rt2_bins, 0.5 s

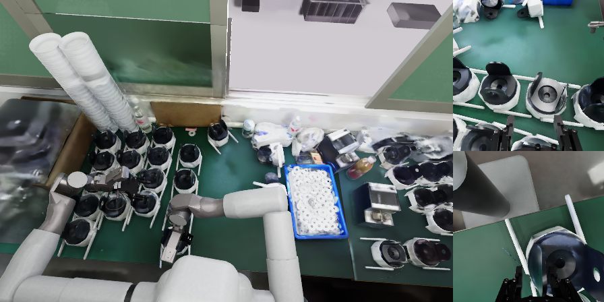R 195 134 112, -30 8 -95, 24 97 0, 36. L 379 296 233, 14 -78 -62, -98 -18 0, 55. Camera 79 -39 1172, 48 1 -88, 6 -100 2

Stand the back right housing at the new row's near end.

0 165 103 168 132 141 65 53 128 128 128 128 128 128 50
